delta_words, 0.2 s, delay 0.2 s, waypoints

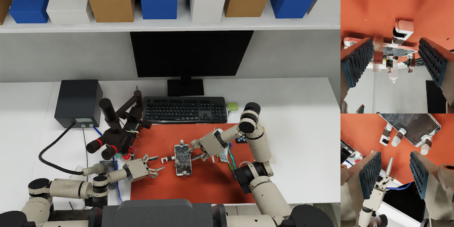R 106 1026 324, -54 84 -6, 59 33 -74, 32. L -41 1142 317, 70 59 39, -49 0 87, 51. Camera 1190, 1 89 46, 100 -1 0

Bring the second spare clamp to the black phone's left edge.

R left 2 down 2 away 2 tipaway 5 ccw 4 tipleft 4 open 1 L right 1 down 11 away 2 tipaway 0 open 1
